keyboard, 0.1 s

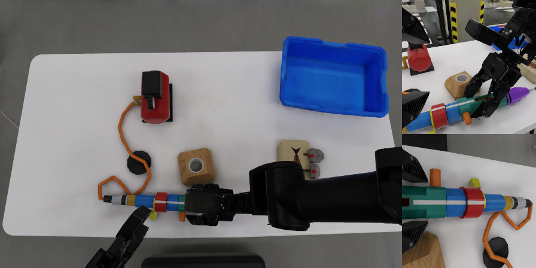R -35 822 19, -57 82 3, 5 0 100, 59. L -130 645 -15, 42 54 73, -22 84 -50, 71. Camera 849, -1 96 27, 100 1 0

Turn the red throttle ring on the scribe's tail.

R> d2 r2 z7
